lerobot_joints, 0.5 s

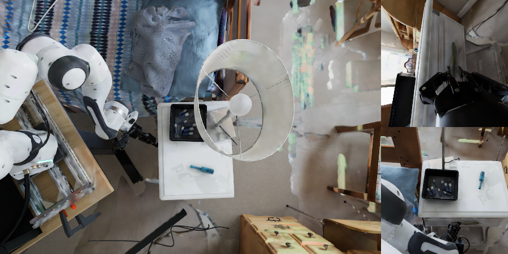R joints 21 80 -17 -115 -111 127 96, 385 -219 -21, 39 -82 -42, -42 24 -87, 29. Camera 501 -345 1230, 6 9 -99, 84 -54 0
{"j1.pos": 21.2, "j2.pos": 80.4, "j3.pos": -17.4, "j4.pos": -115.5, "j5.pos": -111.1, "j6.pos": 127.0, "j7.pos": 96.3, "grip.pos": 32}

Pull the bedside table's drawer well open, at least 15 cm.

{"j1.pos": 18.3, "j2.pos": 82.4, "j3.pos": -18.4, "j4.pos": -111.9, "j5.pos": -112.9, "j6.pos": 130.0, "j7.pos": 95.2, "grip.pos": 32}
